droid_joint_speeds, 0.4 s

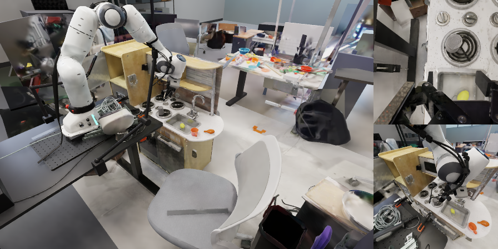R joints -13 33 -7 -116 30 131 42, 524 -120 202, -8 40 -91, 99 10 -4, 68. Camera -317 -1081 903, 60 54 -60, 67 -74 1

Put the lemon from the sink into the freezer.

[-0.08, 0.24, 0.01, 0.13, 0.19, 0.21, 0.07, 0.22]
